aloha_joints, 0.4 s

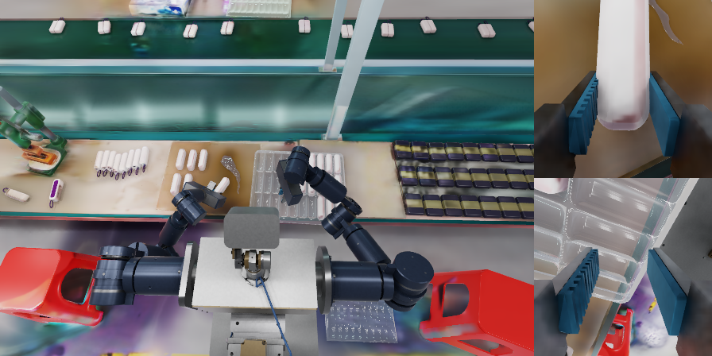R joints 158 -112 43 72 53 -118 -34, 369 -74 139, -6 17 -98, -95 -30 0, 31. L joints -98 -97 145 -131 15 114 -19, 410 215 80, 48 -21 -85, -44 -90 -3, 28. Camera -129 -46 1243, 47 3 -88, 3 -100 -2
[-1.716, -1.701, 2.527, -2.285, 0.257, 1.982, -0.337, 0.30, 2.756, -1.949, 0.754, 1.254, 0.924, -2.058, -0.592, 0.34]

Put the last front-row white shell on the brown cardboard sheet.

[-1.597, -1.636, 2.356, -2.269, 0.441, 1.829, -0.504, 0.13, 2.756, -1.948, 0.754, 1.254, 0.926, -2.058, -0.592, 0.33]
